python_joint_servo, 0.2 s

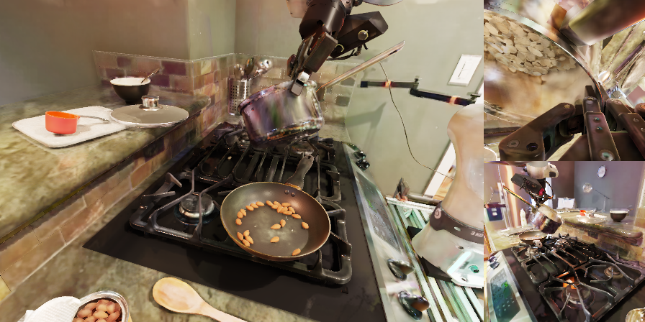R joints 26 -32 -22 -136 25 119 -34, 445 120 302, 17 56 -81, -53 75 40, 7. Camera 410 584 387, 24 -85 -48, -95 -30 6
arm.servo_j([0.450, -0.558, -0.383, -2.381, 0.428, 2.084, -0.599])
arm.gripper.move(0.007)

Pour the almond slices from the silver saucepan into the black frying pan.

arm.servo_j([0.486, -0.517, -0.369, -2.349, 0.512, 2.046, -0.504])
arm.gripper.move(0.000)
